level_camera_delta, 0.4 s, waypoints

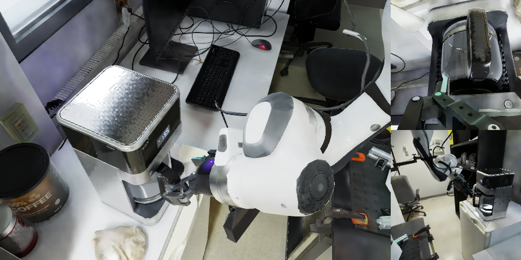R -32 562 334, -54 71 46, -64 0 -77, 85. Camera 787, 0 77 64, 100 0 0

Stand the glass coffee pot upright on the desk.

R471534518500504500473
